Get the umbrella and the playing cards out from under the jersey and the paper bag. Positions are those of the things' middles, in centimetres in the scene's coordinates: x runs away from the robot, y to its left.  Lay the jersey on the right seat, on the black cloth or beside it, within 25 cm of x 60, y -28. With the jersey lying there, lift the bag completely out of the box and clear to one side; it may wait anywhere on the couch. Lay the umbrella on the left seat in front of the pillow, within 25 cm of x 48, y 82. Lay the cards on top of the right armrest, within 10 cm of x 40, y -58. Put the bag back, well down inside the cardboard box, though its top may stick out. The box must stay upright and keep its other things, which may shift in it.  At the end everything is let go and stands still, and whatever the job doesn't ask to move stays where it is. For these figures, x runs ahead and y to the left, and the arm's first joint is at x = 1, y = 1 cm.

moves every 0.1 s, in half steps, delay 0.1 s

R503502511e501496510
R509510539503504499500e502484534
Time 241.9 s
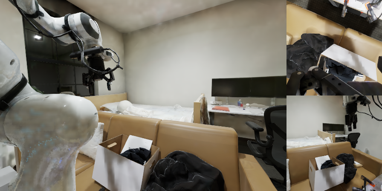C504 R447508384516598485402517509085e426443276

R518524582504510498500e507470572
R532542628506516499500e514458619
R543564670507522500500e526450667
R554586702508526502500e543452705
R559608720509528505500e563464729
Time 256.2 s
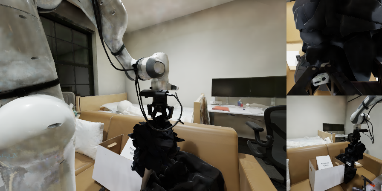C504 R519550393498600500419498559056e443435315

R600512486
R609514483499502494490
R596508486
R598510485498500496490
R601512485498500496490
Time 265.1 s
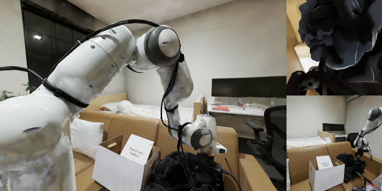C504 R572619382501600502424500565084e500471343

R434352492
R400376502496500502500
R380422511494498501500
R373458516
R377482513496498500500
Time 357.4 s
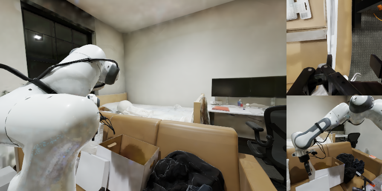C504 R397601452505595470453476415064e444477380

R505560538
R503552537
R501546536
R502544534
R504544535
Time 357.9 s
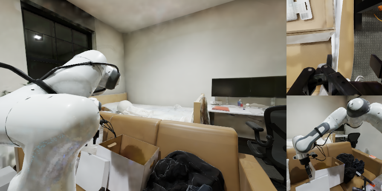C504 R398607453505595469453475415064e444482383

R505546534
R505544534
R502538532
R500532531
R500528531
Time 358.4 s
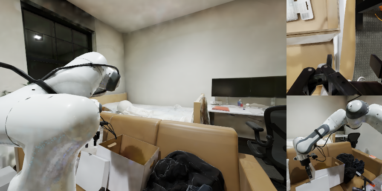C504 R399610453505595469453475415064e444484384

R500526531506498499500
R500526531506498499500
R499524525
R498520518
R499510509
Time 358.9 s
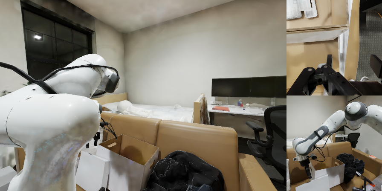C504 R399612456506595471454477414064e443486384

R500502504
R502496501
R503494499
R502496497
R501496494
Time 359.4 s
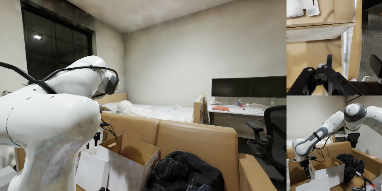C504 R399614458506596472454477414064e443488385

R501496494
R501496494
R501496494
R501496494
R501496494
R501496494
R501496494
R501496494
R501496494
R501496494
R503496495
R502496497
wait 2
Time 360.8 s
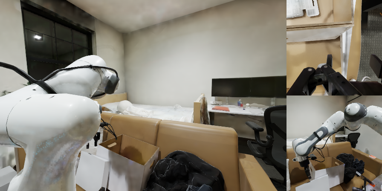C504 R399613457506596472454477414064e443487385

hold
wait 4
R499522494
R497544489
R498566485
R498582487
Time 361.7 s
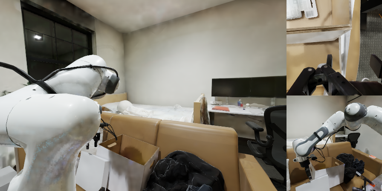C504 R399615455506595470454476414064e443488385

R499572497
R499570502
R499562506506502499500
R498558508506502499500
R496552510508502498500
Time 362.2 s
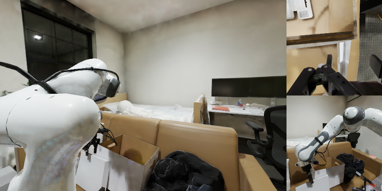C504 R400624451505595468454474415064e444492386

R495548511508502498500
R495544511507502497500
R495542511507502497500
R495540511507502497500
R496540514507502497500
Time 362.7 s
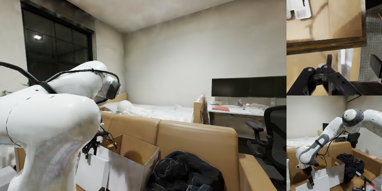C504 R400629450505595468454474415064e444494387

R497542512507502497500
R496536514507502497500
R497532517508500498500
R496526518508500498500
R496524518508502495500
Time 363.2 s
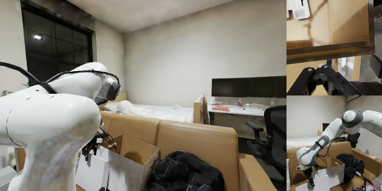C504 R400632449505595468454474415064e443496388

R497522517507502497500
R497522517507502497500
R495520516507500497500
R497514512
R498508511
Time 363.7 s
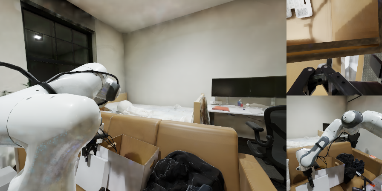C504 R399634450506595471454477414064e443497388

R499502509
R501500506
hold
hold
hold
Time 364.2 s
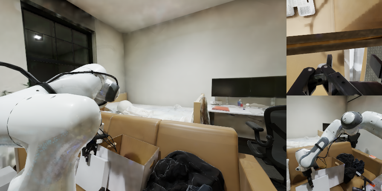C504 R399635452506596472454478414064e442498388

hold
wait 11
R499498497497500501460
R499498497497500501460
R499498497499500502460
R498498499499500502460
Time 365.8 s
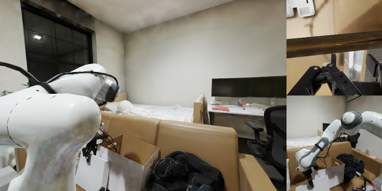C504 R399635451506596472454478414047e442498388

R497498501499500502460
R497498501499500502468
R497498501499500502477
R499498502499500502485
R501500503502500501485
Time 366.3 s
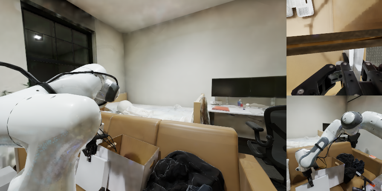C504 R399635451507595471454477414014e442497388

R501500503502500501485
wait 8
R494472501
R491444499
R492398498503500499490
R498360492505500496490
R508332484507500493490
R514320473507500488490
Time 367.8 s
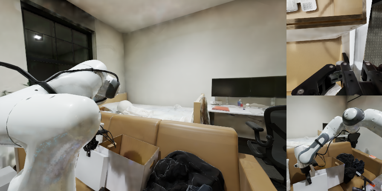C504 R397624455504597475455480413014e443491386

R519364465503502488490
R521368459503502488490
R519368458503504488490
R518352459505504489490
R519336462506504487490
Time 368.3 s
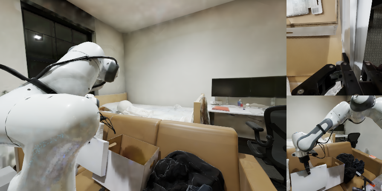C504 R397599455507598482456487411014e444472377

R519328462506504487490
R519326462506504487490
R520328463507504488490
R522332464507502488490
R553350474506502490490
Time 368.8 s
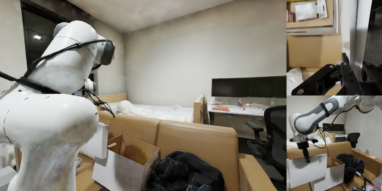C504 R398569455511599489455495411014e443457364

R583368483505502491490
R602414490
R610452493498502499490
R605480494
R575492490
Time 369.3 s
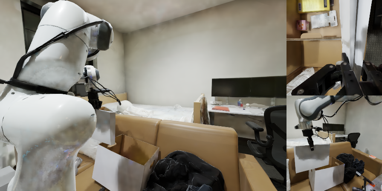C504 R412550457514599495455501411014e444448353

R570494496497500501490
R570492501499500502490
R581490505501500503490
R566490503
R570490505501502503490
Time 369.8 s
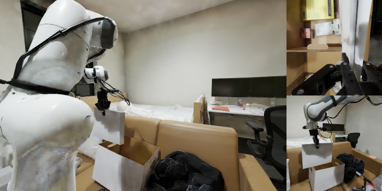C504 R428550459513599493455500411014e448447352

R573490507502502504490
R581490510
R564488507
R567488509501502503490
R567488513501502506490
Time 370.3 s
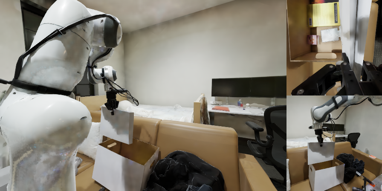C504 R442550461511599494455500411014e452448352

R577488519
R562488517
R565490521
R564492525501500506490
R575494530502500508490
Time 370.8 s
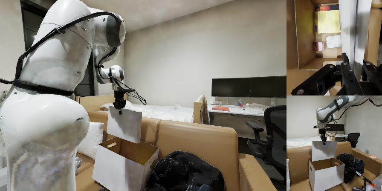C504 R457549463511599495455501411014e456448351

R560496528500500507490
R561510531500502507490
R558524536499502509490
R565536540499500509490
R547530534499500506490
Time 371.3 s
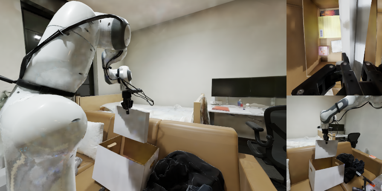C504 R470551466508600496455500411014e461451354

R532548536497500505490
R516562536494500506490
R507578537494500506490
R507566535493500503490
R504572535494500501490
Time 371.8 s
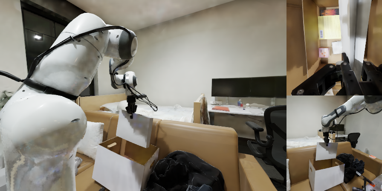C504 R475562470503600494455496411014e466458360

R501576536494500501490
R500584538493500500490
R501566533494500501490
R501572533493502500490
R502576534493502500490
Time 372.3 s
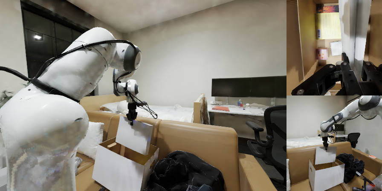C504 R475576473500600490456491411014e469467368

R501586536493502500490
R502570532493502500490
R502574532493500500490
R503578533491500499490
R503586533490500501490
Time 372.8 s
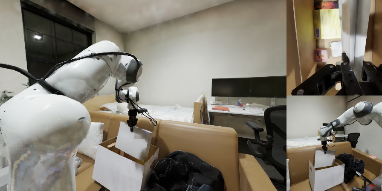C504 R474590477497599487455487411014e471478374

R502570527491500499490
R501574524488500500490
R501576524488500500490
R502574523488498500490
R502572520489498498490
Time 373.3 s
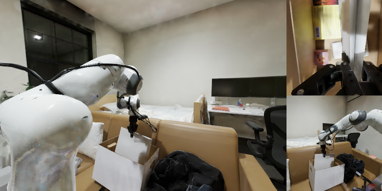C504 R473604481494599484456483412014e471491381

R501566514490498496490
R503544511493500496490
R500536507493500496490
R501528503493500496490
R502524501494498494490
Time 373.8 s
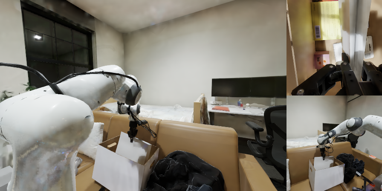C504 R473615483493598482456481412014e470502384

R503520499494498494490
R501518498494498494490
R501518498494498494490
R501520498494498494490
R501520498494498494490
